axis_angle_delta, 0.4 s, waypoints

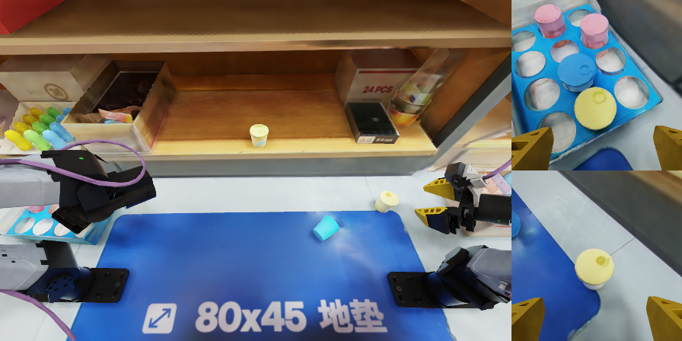R 177 -401 101, 51 64 -58, 79 -61 2, 72. L 164 402 101, 39 65 -65, 86 -51 0, 72. Camera -82 -3 555, 60 2 -80, 1 -100 -1

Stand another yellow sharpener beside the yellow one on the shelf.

right position: 2.5 2.1 -2.7; rotation: 0.05 -0.36 0.93 1.7; gripper: 7.2
left position: 1.3 2.4 -2.4; rotation: -0.14 -0.06 0.99 3.1; gripper: 6.0
